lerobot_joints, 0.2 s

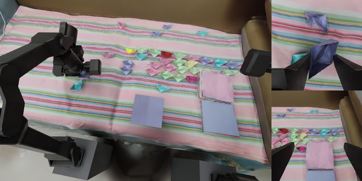R joints 0 69 73 -44 -1 1, 349 -277 289, 77 2 -64, 1 -100 -2, 86. L joints 9 97 68 -50 0 -3, 334 333 75, 18 3 -98, 21 -98 1, 39. Camera 52 45 600, 42 7 -91, 17 -99 0
{"right_j1.pos": -0.3, "right_j2.pos": 69.2, "right_j3.pos": 73.4, "right_j4.pos": -44.0, "right_j5.pos": -1.1, "right_j6.pos": 0.5, "right_grip.pos": 100, "left_j1.pos": 8.7, "left_j2.pos": 97.2, "left_j3.pos": 67.6, "left_j4.pos": -49.9, "left_j5.pos": -0.2, "left_j6.pos": -3.1, "left_grip.pos": 45}

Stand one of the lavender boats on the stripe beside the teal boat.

{"right_j1.pos": -0.3, "right_j2.pos": 69.2, "right_j3.pos": 73.4, "right_j4.pos": -44.0, "right_j5.pos": -1.1, "right_j6.pos": 0.5, "right_grip.pos": 100, "left_j1.pos": 14.6, "left_j2.pos": 97.2, "left_j3.pos": 67.1, "left_j4.pos": -49.8, "left_j5.pos": -2.2, "left_j6.pos": -16.1, "left_grip.pos": 46}
